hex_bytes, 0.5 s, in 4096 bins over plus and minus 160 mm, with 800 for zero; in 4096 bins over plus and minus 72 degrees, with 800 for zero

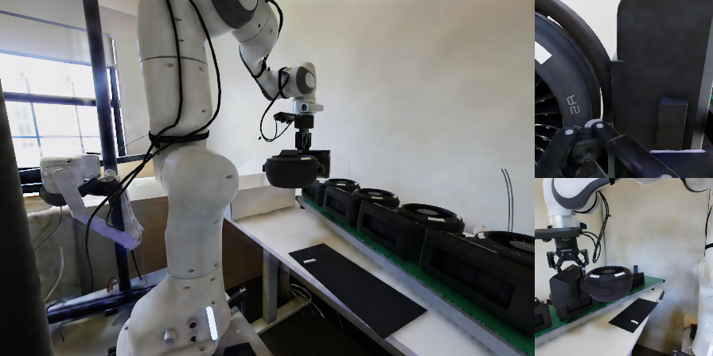R 146 88 864, 2 100 -2, 42 1 91, 78. Camera 381, 0 20 98, 100 -1 0

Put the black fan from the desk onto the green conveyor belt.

3352E28098037F24FD459
